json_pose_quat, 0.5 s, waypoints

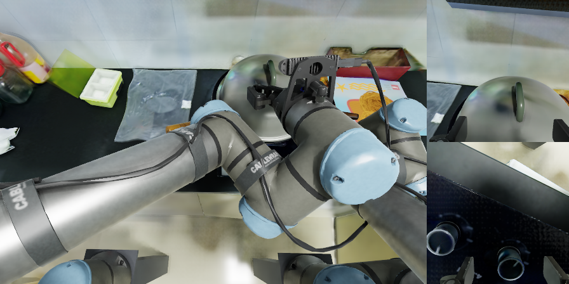R 367 -379 53, 8 9 -99, -43 90 4, 74. L 428 -157 346, 87 5 -49, 8 -100 4, 88. Camera 86 -20 727, 45 1 -90, 2 -100 0
{"right": {"position": [0.367, -0.379, 0.053], "rotation": [0.049, -0.221, 0.974, 0.033], "gripper": 0.074}, "left": {"position": [0.428, -0.157, 0.346], "rotation": [0.003, -0.861, -0.045, -0.507], "gripper": 0.088}}

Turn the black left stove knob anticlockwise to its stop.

{"right": {"position": [0.344, -0.398, 0.071], "rotation": [0.063, -0.221, 0.972, 0.041], "gripper": 0.087}}
